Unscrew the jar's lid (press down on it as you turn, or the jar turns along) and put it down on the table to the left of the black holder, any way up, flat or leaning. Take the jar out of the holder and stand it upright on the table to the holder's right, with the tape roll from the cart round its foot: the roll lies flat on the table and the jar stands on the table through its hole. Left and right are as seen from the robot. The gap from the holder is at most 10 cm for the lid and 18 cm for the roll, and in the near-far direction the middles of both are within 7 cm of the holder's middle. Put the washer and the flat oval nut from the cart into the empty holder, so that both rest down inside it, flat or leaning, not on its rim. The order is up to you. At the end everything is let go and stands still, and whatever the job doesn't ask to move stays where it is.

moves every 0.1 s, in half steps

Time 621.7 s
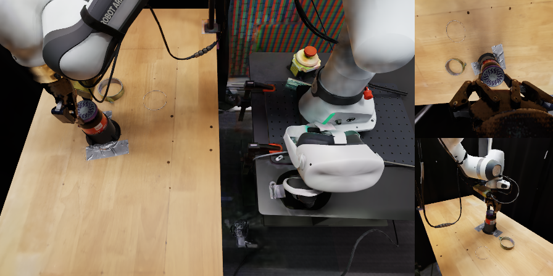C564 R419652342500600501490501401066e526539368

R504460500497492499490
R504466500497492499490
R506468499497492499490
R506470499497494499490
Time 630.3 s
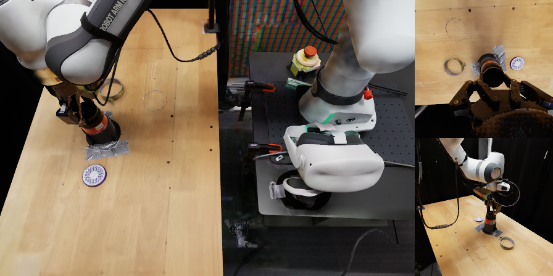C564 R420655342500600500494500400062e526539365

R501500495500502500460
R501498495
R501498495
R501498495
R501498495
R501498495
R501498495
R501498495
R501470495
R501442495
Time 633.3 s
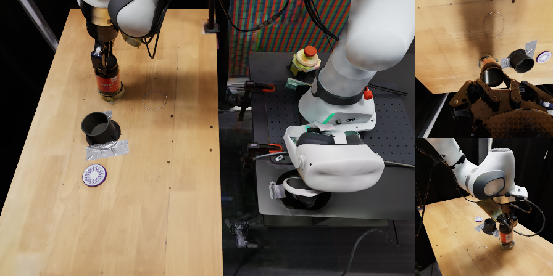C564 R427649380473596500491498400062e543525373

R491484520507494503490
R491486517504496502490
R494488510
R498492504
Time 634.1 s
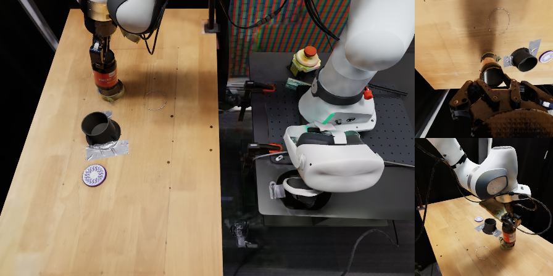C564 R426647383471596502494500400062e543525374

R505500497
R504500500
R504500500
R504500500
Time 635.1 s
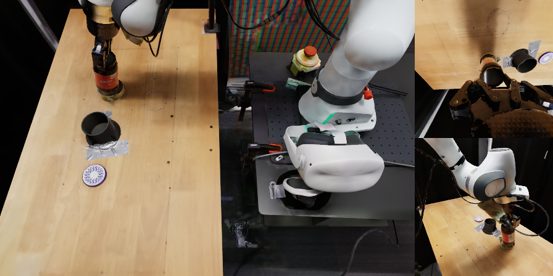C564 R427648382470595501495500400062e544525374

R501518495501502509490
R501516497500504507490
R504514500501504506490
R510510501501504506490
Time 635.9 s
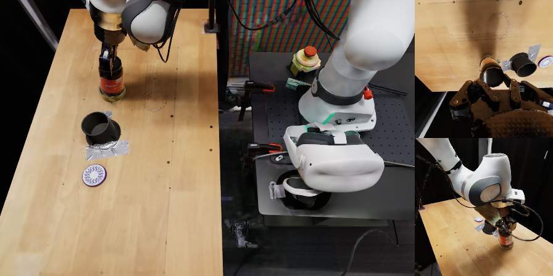C564 R430652381471596501495500400062e543525374

R479516503499504479490
R464522503498504473490
R453528500497504472490
R446536500497504472490
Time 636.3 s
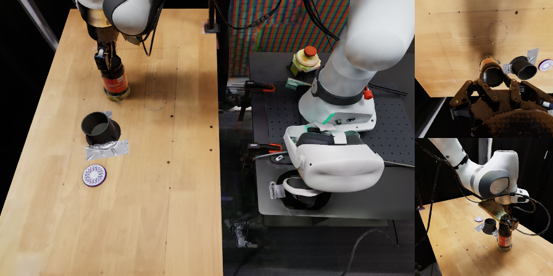C564 R429652382484599501495500400062e541527375

R449540500497504476490
R452540501498504480490
R461536500499504487490
R471530501500504493490
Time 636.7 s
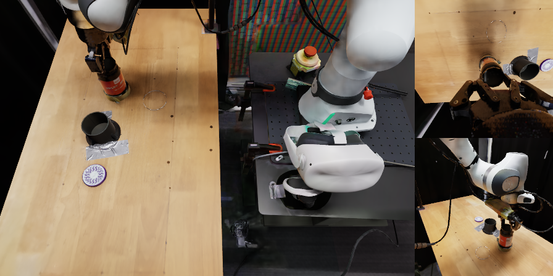C564 R426654382493600500495499400062e535532376

R477524500
R482520501
R485516502
R487516501
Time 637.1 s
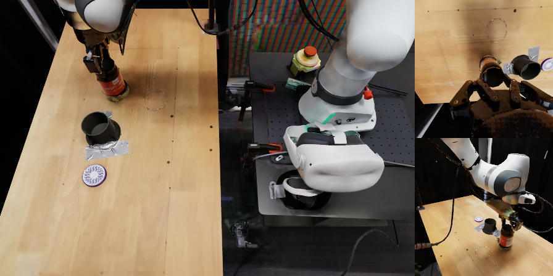C564 R424655382493600500495499400062e534533376

R488516500
R490512499
R496510500
R498510501
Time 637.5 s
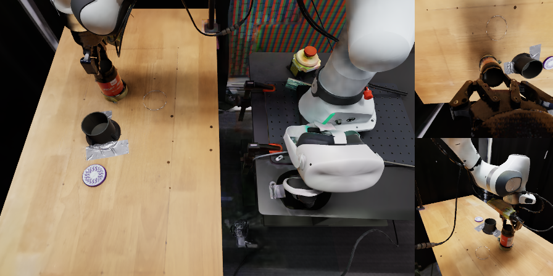C564 R423656382494600501493500400062e532534376

R501510502
R503510501
R503510501
R504510500
R504508500
R504508500
R504508500
R504508500
R504508500500500500518
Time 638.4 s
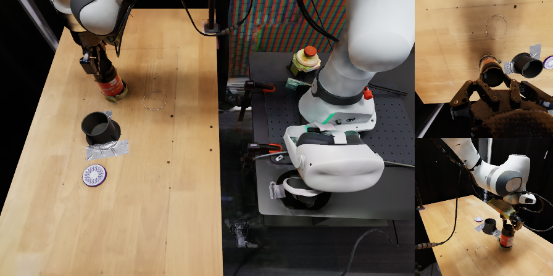C564 R422656382494600501493500400062e532535376

R504508500500500500518
R504508500500500500518
R502504499500500500512
R496490498
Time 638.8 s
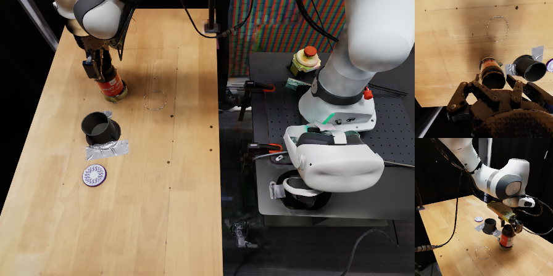C564 R424659382495600501494500400080e531536376

R495482499
R496448498
R501416497
R536396478
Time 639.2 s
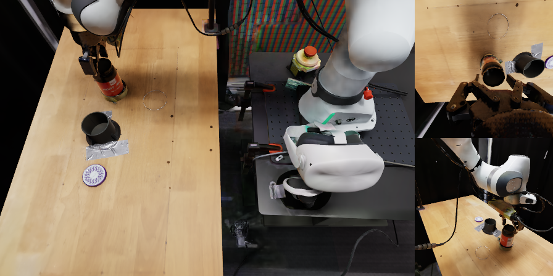C564 R422654383492600502493501400080e533533375

R579388457
R628418430497500495500
R667450417496500493500
R687480407497500488500
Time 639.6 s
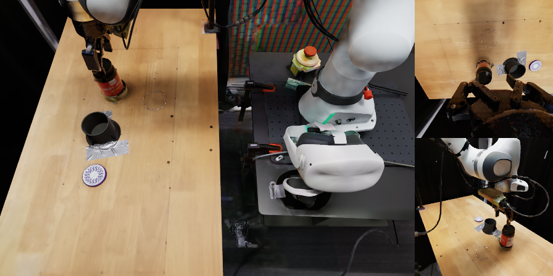C564 R434643374493600501494501400080e544524370

R690496405497500488500
R680504399499498482494
R671508396499498479494
R660512390500496472490
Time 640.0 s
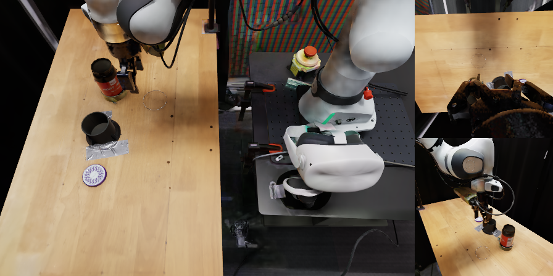C564 R457645359502600501496501400073e556516363

R658514387498494466494
R652516384500494461490
R647516384500494461494
R644518382499494459490
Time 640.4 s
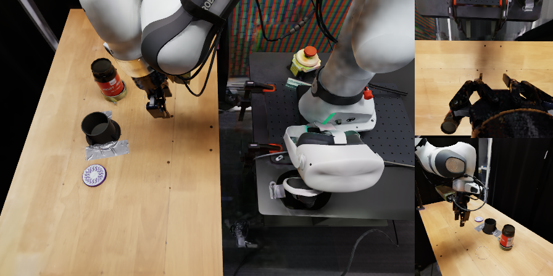C564 R478649341520598502501502400061e560514357

R642518383499494459494
R642518383499494456490
R638520380499494456494
R637524378498494454490
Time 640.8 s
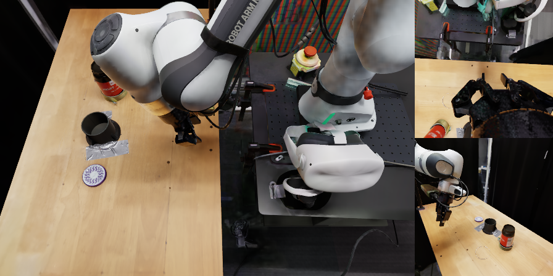C564 R497652324538592505506503400050e559515354

R633526376498494454494
R635536382497494455490
R635542387497496455495
R631558408498498462494
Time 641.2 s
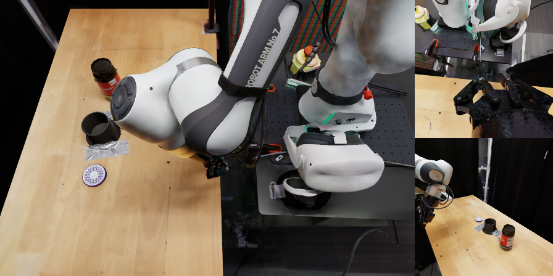C564 R517659308554584508511503401039e553518351

R628572426497498467500
R607570452497500476500
R585566470495502484500
R564554483497504490500
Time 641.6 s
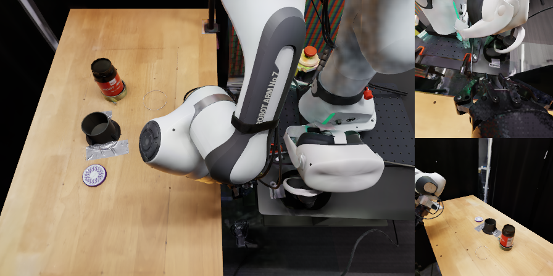C564 R532669302562578510513502401038e544523348

R552546490496504493500
R534528491496504498500
R523514491
R513504490
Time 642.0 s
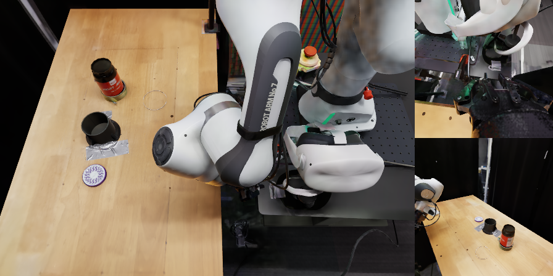C564 R536674302563577508512501401038e541525348

R508498490
R508498490
R508496490
R508496490
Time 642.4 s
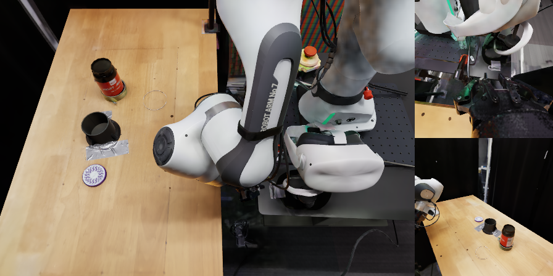C564 R537675302563577508512501401038e541525348

R507496491
R504498495
hold
hold
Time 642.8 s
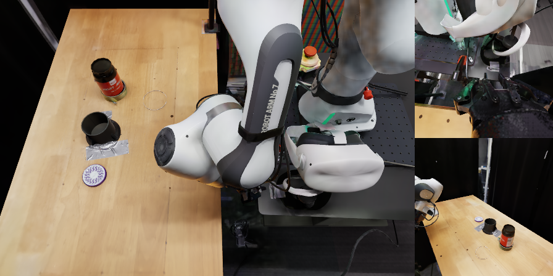C564 R537674301564577507511500401038e541525348

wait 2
R501500506499514498500
R504504511499528498500
R512510523500548500500
R514514536503562501500
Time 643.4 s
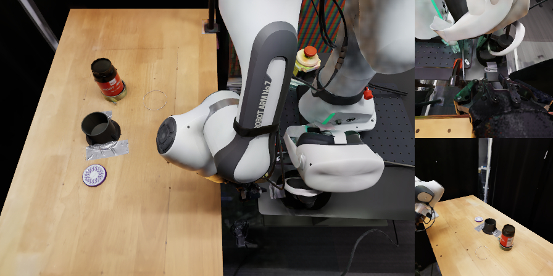C564 R539676300565576496495499400038e542525349

R526518536503560501500
R533522532503554501500
R541524518503532501500
R546524503501516502500
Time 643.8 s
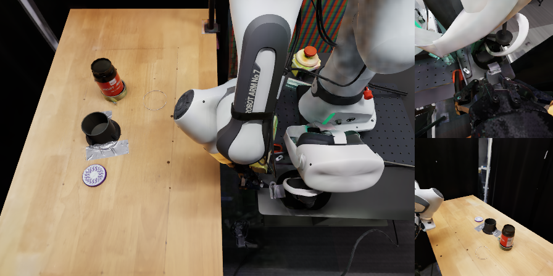C564 R544680304562576480469501405038e543524352

R539522495
R532522490
R524524490
R522526487
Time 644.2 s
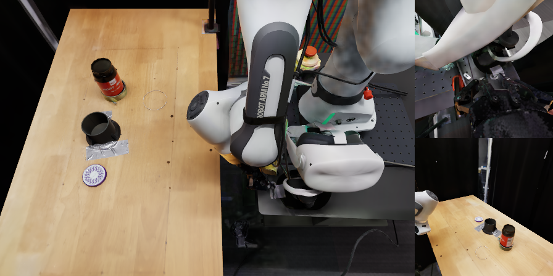C564 R548682304560577480467501406038e542524352

R515522486
R511518487
R506514490
R502512492
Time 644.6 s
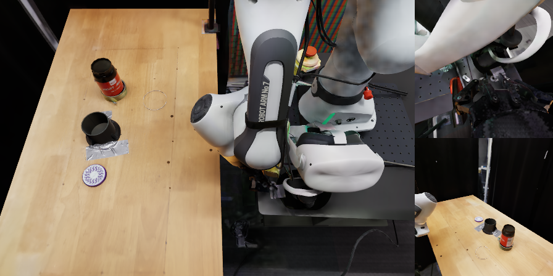C564 R550684303560577480467501406038e540525352

R502510492
R500510493
R500512493
R500512493
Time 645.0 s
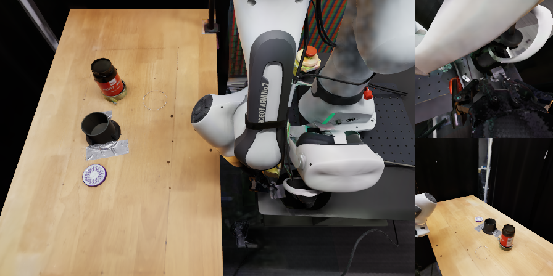C564 R550685303560577480467501406038e540526352

R500514493
R500514493
R499514494
R497514495
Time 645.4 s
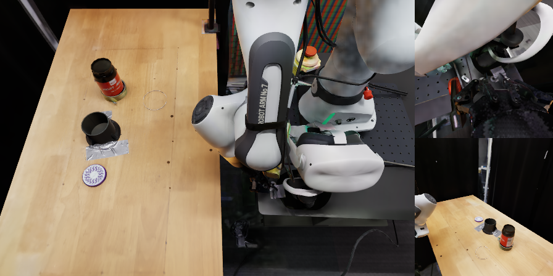C564 R550686303560577480466501406038e539526352

R494514494
R494512494
R494510494
R494510494
R495510496
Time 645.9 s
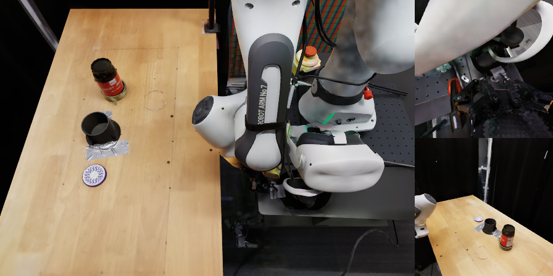C564 R550686303560577479466501406038e539527352

R495510496
R495510496
R498506497
R500500500500500500500
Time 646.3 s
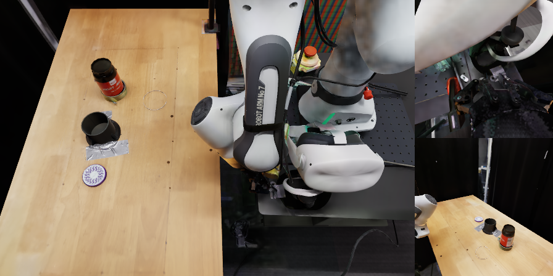C564 R550686303560577479467501406038e538527352

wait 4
R500502500
R498504501
R498504501
R498504501500500500462
R498504501500500500462
R498502501500500500464
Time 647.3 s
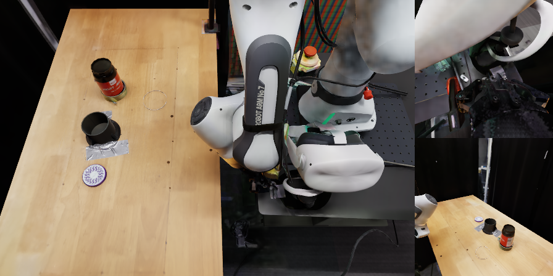C564 R550686302561577479467500406022e538527352

R498498501500500500475e504498500
R498498501500500500481
R498498501500500500481
R498498501500500500481
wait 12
R496496505
R492494510
R488492512
R484490516
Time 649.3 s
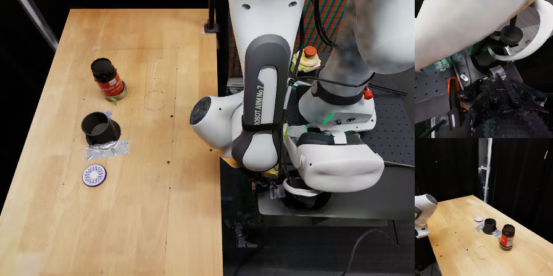C564 R549686303561577479467501406018e538527352

R478480518
R473470521
R457452521
R445438521
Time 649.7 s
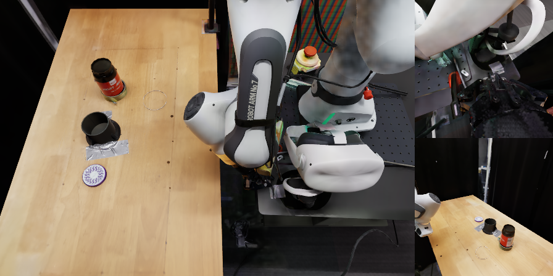C564 R545684304560577478466500406018e540526352

R418416526
R396402529
R374394538502490503490
R359394545502486508490
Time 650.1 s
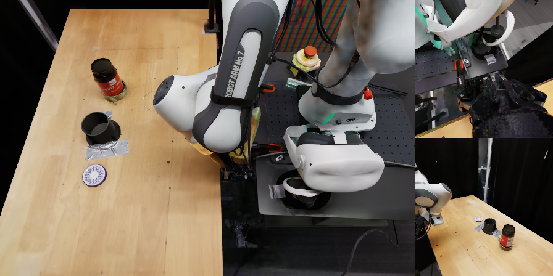C564 R528673306559578478468497405018e546522354

R351406552502476515490
R347418556500466519490
R347432559497458523490
R343440561496452524490
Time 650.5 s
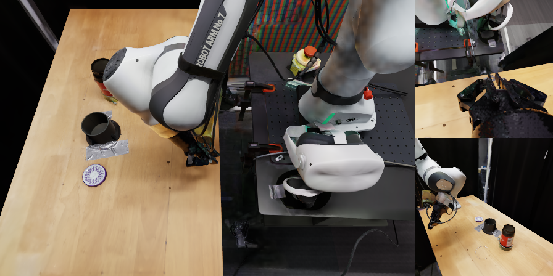C564 R503662313551585487485494401018e548520356

R341446562496450524490
R340452560494448525490
R339456559494448525490
R338460560494448525490
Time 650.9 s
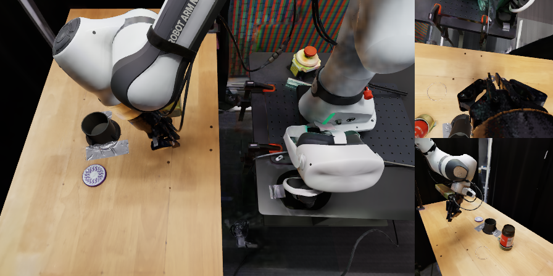C564 R478654322538593496512490401018e545522357

R338460560496448524490
R335460559496448524490
R334460557494448525490
R331460557494448525490
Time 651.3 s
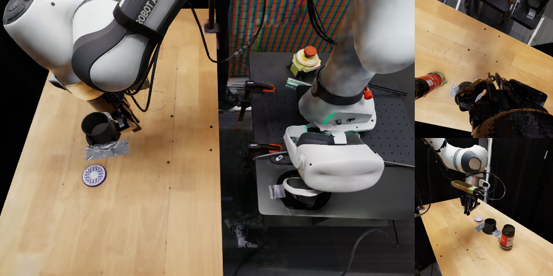C564 R453647330523597501539492408018e540525360

R331464557494448525490
R328468556492448526490
R339498550492452526490e437558519
R348528546492454526490e432566519
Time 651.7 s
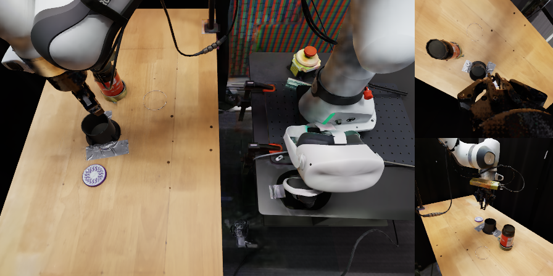C564 R430643338509600501561496421018e533531363

R386568536496464521490
R420596522498474515490
R456604508499484510490
R477598500499490505490
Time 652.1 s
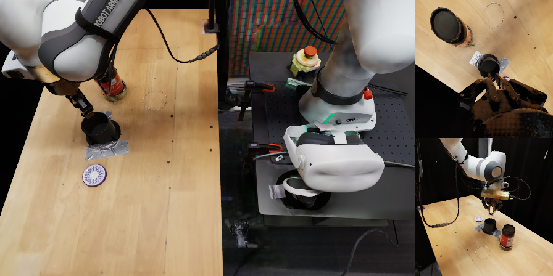C564 R420656342502600500570498429018e526539365

R487580498500492504490
R493562500500494504490
R494552501
R497548502
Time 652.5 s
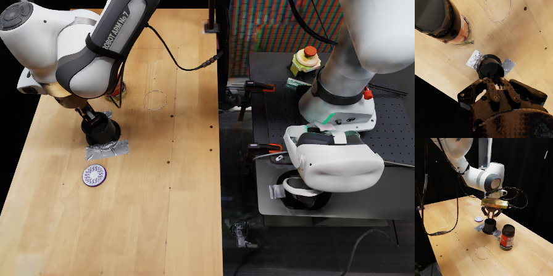C564 R420667342502600499572498430018e522544365

R498540504
R499534503
R501528502
R501524502
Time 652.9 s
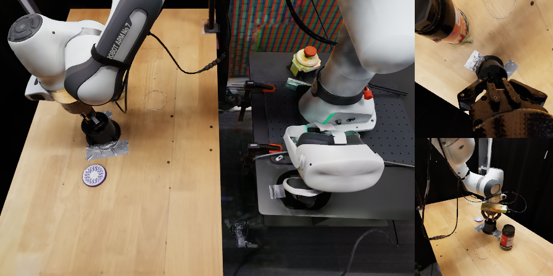C564 R420673342502600499572498431018e520547365

R501514502502500503514
R501508502502500503508
R499500503502500503508
hold
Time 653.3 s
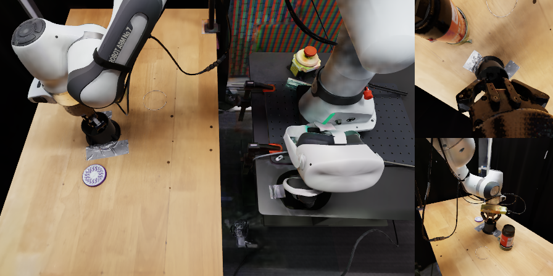C564 R421675341502600499572498431026e519548365

R499498503
R499498503
hold
hold
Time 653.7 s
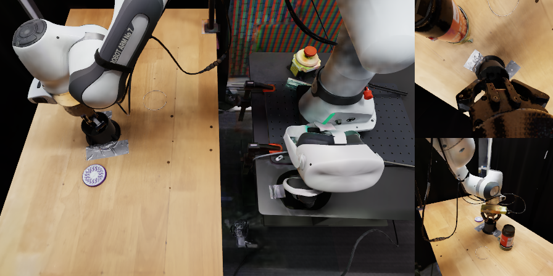C564 R420675342500600500573500432026e519548365

R501496502
R501496502
R503494501
R503494501
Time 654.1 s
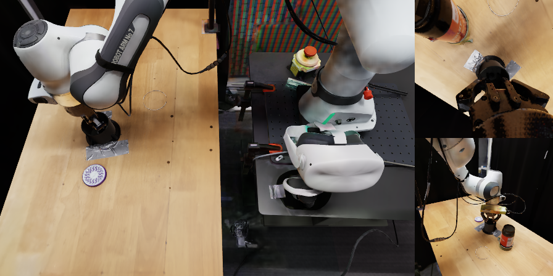C564 R420675342500600500572500431026e519548365

R503494501
R503496501
R503496501
hold
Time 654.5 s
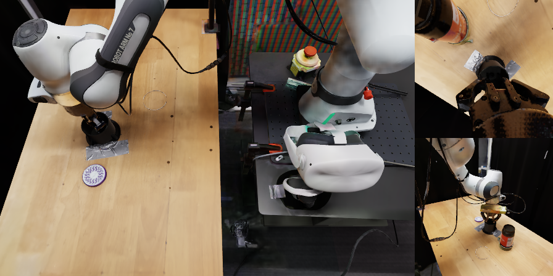C564 R420675342500600500572500431026e520547365

hold
hold
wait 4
R500470500
R500438500
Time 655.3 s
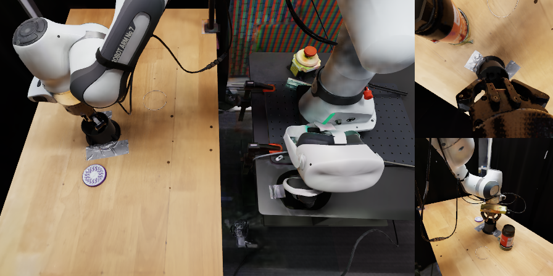C564 R420673342499600500572501431026e520546365

R503396498
R512366497
R562378484505506485500
R611402471511512475500
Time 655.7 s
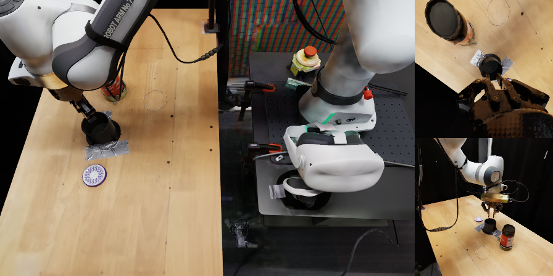C564 R421657342500600503571502430026e526539364

R654448457514518466500
R675484449518522464500
R684504446519524461500
R685510447519526461500
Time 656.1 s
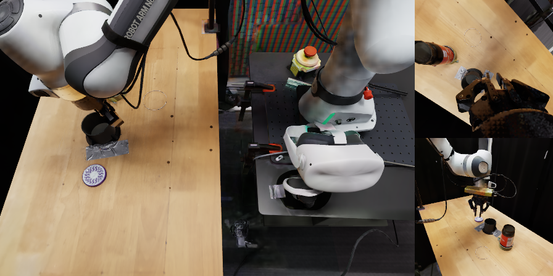C564 R445654335518598511564497423026e534531360

R682508449520526463500
R679504449520526463500
R677500450520526463500
R676498448520526463500
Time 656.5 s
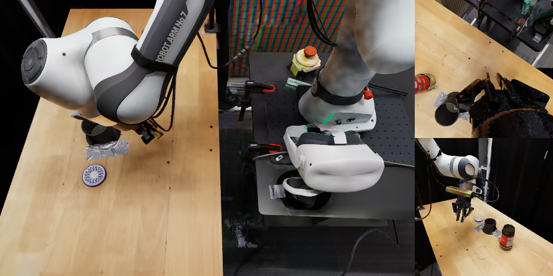C564 R472656328538591519553495415026e538527355

R675498446520524463500
R674498445518524464500
R673498443518526464500
R672498444520526463500
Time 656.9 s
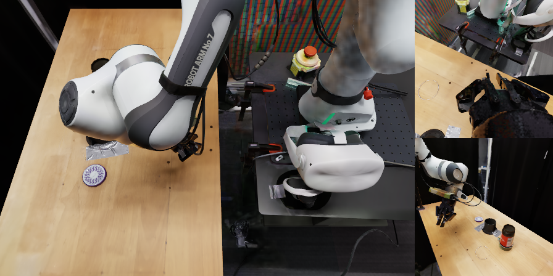C564 R498658321556580522541496409026e540526352

R671504451519524465500
R669512455517522466500
R663530468514518473500
R654544480510516478500e500504477
